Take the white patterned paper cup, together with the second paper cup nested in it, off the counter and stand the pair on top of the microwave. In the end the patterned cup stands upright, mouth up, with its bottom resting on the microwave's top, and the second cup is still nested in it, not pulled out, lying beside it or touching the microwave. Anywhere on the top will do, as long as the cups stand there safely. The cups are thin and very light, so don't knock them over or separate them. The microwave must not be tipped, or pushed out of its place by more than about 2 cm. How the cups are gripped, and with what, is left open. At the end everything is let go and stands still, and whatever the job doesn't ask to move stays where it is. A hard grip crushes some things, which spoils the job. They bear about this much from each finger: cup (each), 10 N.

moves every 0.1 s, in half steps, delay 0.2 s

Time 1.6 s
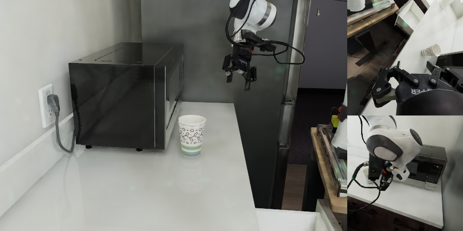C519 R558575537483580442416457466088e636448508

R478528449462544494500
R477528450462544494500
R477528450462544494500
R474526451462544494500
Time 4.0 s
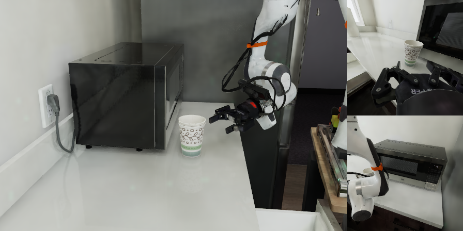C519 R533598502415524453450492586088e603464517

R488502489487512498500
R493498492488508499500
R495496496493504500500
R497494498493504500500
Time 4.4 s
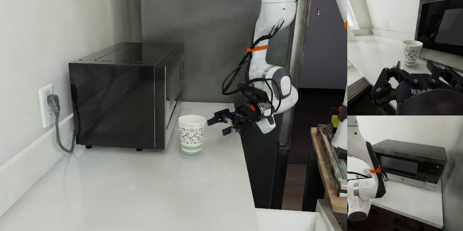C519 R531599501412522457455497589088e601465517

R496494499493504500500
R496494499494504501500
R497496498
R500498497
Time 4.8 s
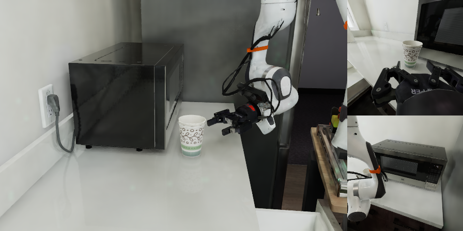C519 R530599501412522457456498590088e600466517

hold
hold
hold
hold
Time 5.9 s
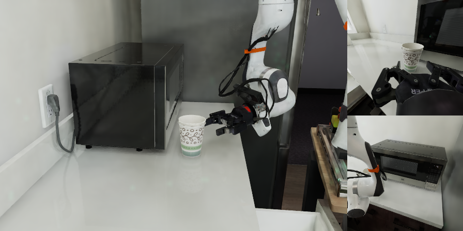C519 R524598497411519459458499591088e598467516

R450520487502498494500
R456516489504498495500
R462516491
R466516495
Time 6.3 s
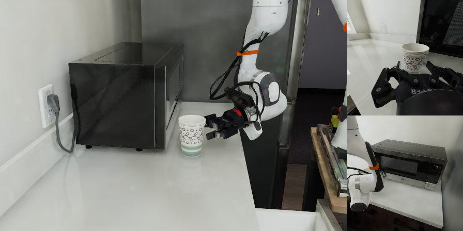C519 R516600493411518458457500590088e595469514

R471516496
R475516496
R475514496
R475514496
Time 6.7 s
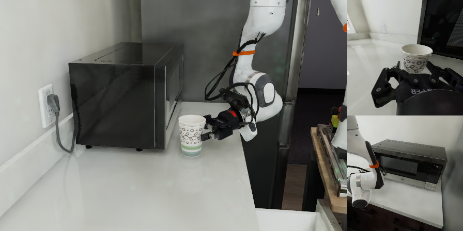C519 R512600491411518458457500590088e593470513

R478514499
R484514501
R489514504
R492512504
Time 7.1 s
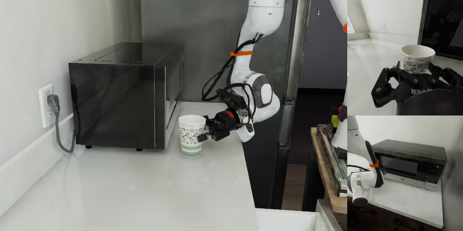C519 R510601490411518458457500590088e593471512

R494512505
R494508505
R496506502
R497504500
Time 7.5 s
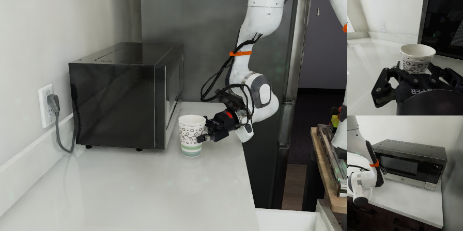C519 R509602490412520458457500590088e592471512

hold
hold
hold
R502498501500500500485
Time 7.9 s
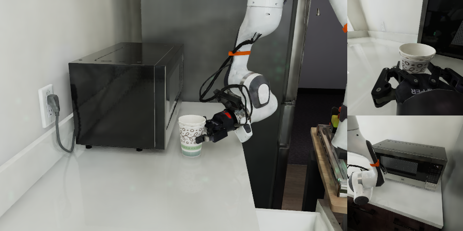C519 R509602491412521458457499590088e592471512

R502498501500500500485
R502498501500500500487
hold
hold
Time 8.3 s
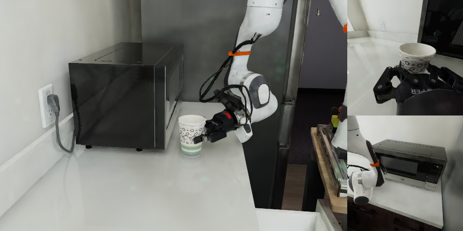C519 R509603491412521458457499590075e592471512

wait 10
R503450500
R506402499500502500500
R508356496500504500500
R513324492
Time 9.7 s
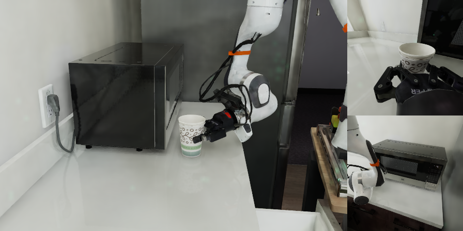C519 R509602491412521458457500590073e592471512

R518358493
R522356491502506501500
R524356491
R520344490499506502500
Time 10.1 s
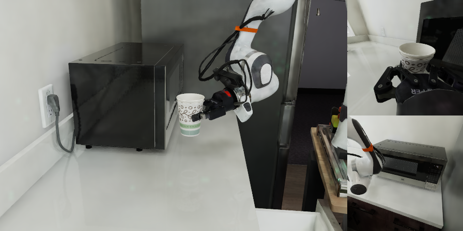C519 R507582491411521459458500591073e609457506

R517328488
R514320488500506503500
R514318488
R517368488
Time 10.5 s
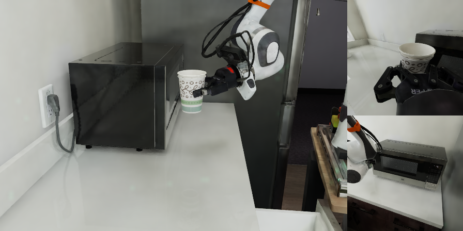C519 R508561492410522462461500592073e629449499

R518420486
R518470486
R514498485
R506506485
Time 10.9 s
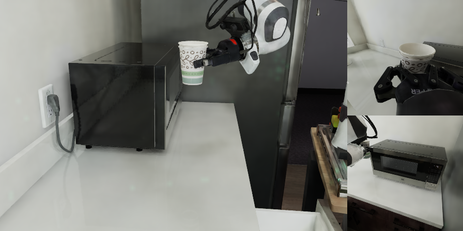C519 R508541492409521465463499593073e647446493

R504502485
R500498487
R499498492
R498496493
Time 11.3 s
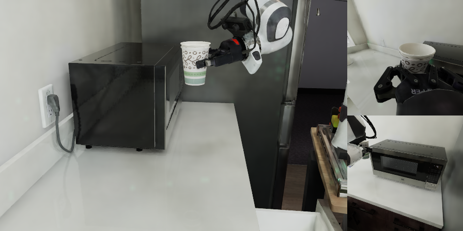C519 R510542491409522464463499593073e649446493

R497496498
R498496499
R497496500
R497496500
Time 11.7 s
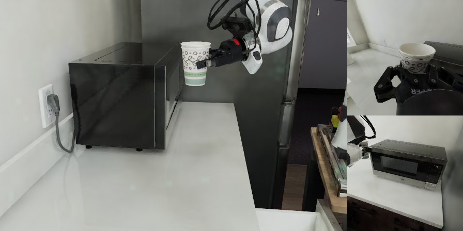C519 R510542490410522463462499592073e649446493

hold
hold
hold
hold
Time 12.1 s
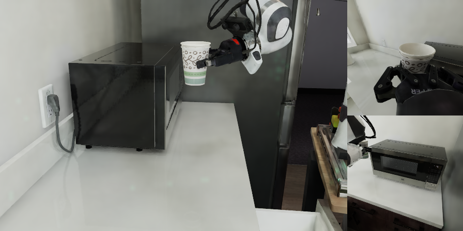C519 R510542490410521463462499592073e649446493

R494452505500502500500
R488404509500504500500
R477364518
R472340521501506498500
R453346530501508498500
R434362538501508498500
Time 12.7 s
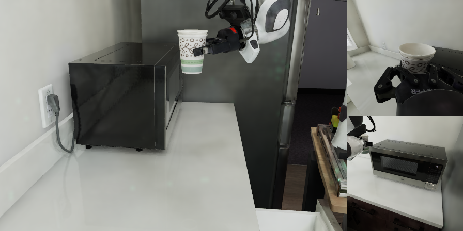C519 R507530491410520462462500592073e653446492

R422408544501508498500
R411448549501508496500
R405480554501506496500
R418504546502506494500
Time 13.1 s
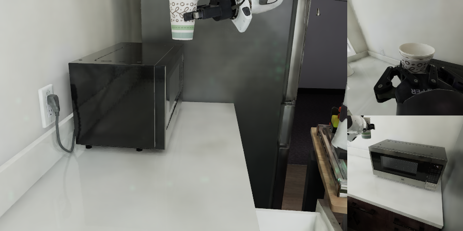C519 R500509495409519464463499593073e659447491

R413520550502506494500
R409526552502506494500
R401528556501506496500
R416524550501506496500
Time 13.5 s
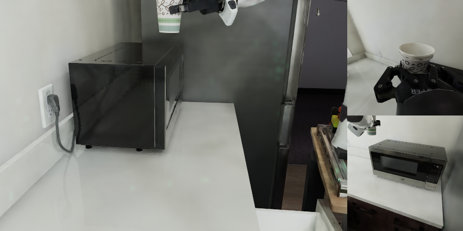C519 R489504501408519465465499594073e649446493

R416536550501506496500
R414546548501506496500
R410554550501506498500
R423548543
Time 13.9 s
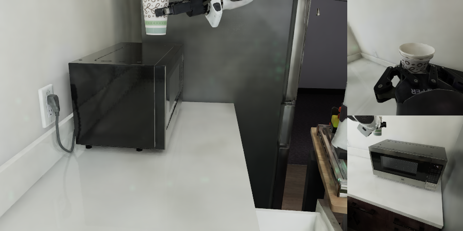C519 R479507507408520467466500594073e638447496

R434558538
R446560529
R455560527
R460554523
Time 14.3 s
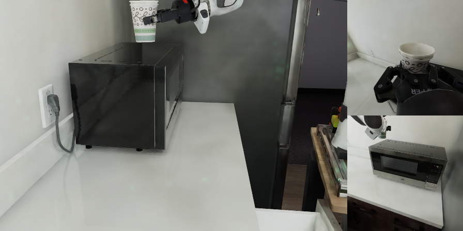C519 R470513511408522468467501595073e627449499

R466546522502504504500
R470538520502504504500
R475530516
R479526514
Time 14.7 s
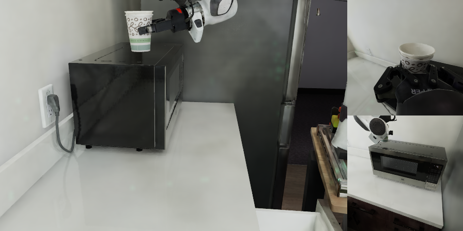C519 R466520513408522468468501595073e621451501

R483526512
R486526512
R489528512
R489524512
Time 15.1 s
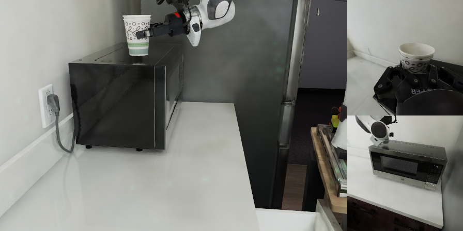C519 R465523514408522468468501595073e619452502

R492520511
R492514511
R492510511
R492508511
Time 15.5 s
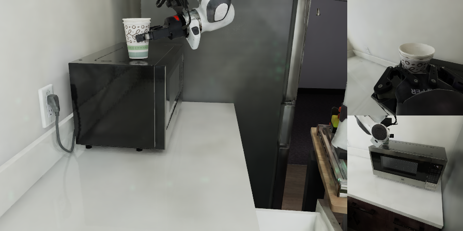C519 R464526514408522468468501595073e617452502

R493508510
R491510508
R494508505
R495504504
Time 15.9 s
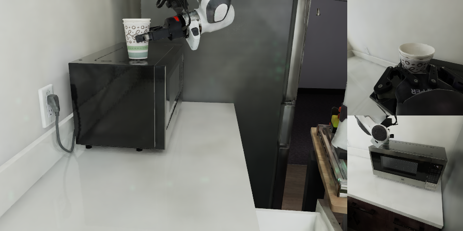C519 R464526515407521469469500595073e617453503

hold
hold
hold
hold
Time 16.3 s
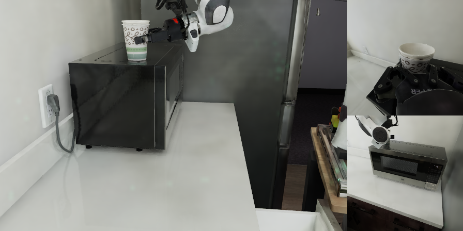C519 R463527515407521470469499595073e616453503

hold
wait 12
R503500500500502497515
R503500500500502497515
R503500500500502497513
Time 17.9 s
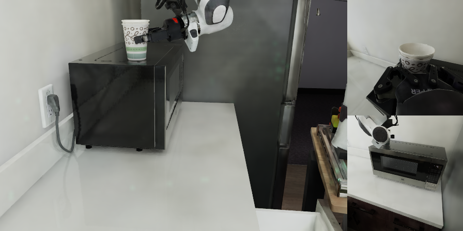C519 R463527515407520470469499595075e616453503

hold
hold
hold
R501500496
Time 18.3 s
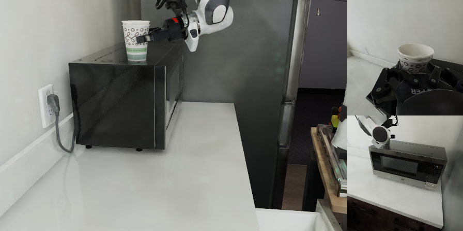C519 R463527516407521470469499595088e616453503

R502502494
R501502496
hold
hold
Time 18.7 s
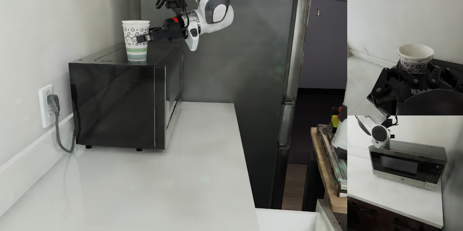C519 R463527515407521471470500595088e616453503

R530496507
R558490516
R580484522
R578480523
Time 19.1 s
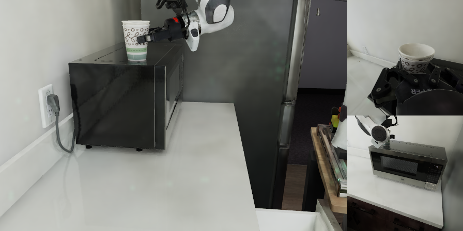C519 R464527515407522471470500595088e617453502

R591446525
R603418526499494504500
R581426518499494504500
R557446510498494506500
